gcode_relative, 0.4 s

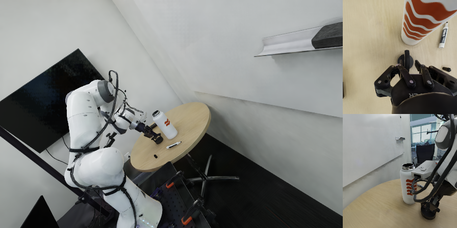R 217 590 62, 31 -11 -94, -29 -96 2, 46. Camera 269 -598 598, 12 92 -37, 77 -32 -55

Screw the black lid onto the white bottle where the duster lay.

G91 G1 X-0.5 Y0.0 Z0.6 A0.0 B0.0 C0.0 S46.2
